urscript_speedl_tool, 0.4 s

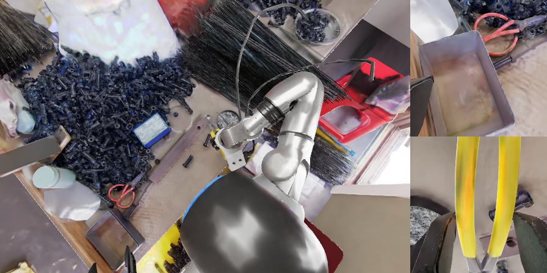R 52 620 155, -8 98 16, -90 0 -43, 39. L -229 531 -163, -36 58 73, 89 -2 45, 82. Camera 686, 0 96 27, 100 0 0

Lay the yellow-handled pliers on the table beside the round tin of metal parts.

speedl(in_tool([-0.003, -0.006, 0.000, 0.01, 0.00, 0.07]), a=5) # right
rq_move(255) # right
speedl(in_tool([0.000, 0.000, 0.000, 0.00, 0.00, 0.00]), a=5) # left
rq_move(0) # left
